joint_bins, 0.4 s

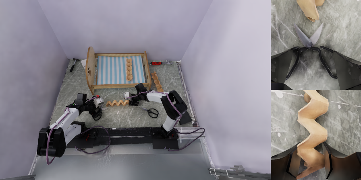R joints 35 98 47 -8 -36 -57, 248 -34 22, 0 72 -69, 98 15 16, 42. L joints -4 54 18 -27 35 46, 177 213 24, 34 -61 -72, -86 -51 2, 86. Camera -193 -20 974, 51 -5 -86, 0 -100 6

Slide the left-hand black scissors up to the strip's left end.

129 128 130 123 131 127 117 123 131 127 135 126 122 253
